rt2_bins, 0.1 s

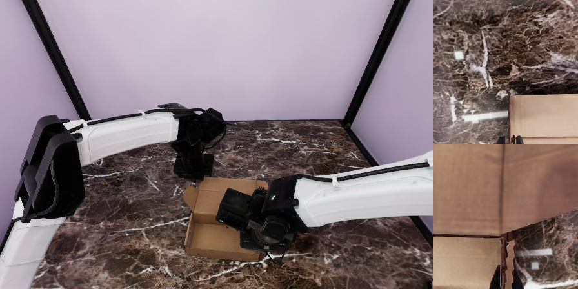R 189 -99 34, 36 -3 -93, -10 -99 0, 8. L 354 64 67, 19 -3 -98, -13 -99 0, 5. Camera -87 1 580, 76 0 -65, 0 -100 -1

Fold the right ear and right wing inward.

0 128 128 128 128 128 128 246 128 128 128 128 128 128 244
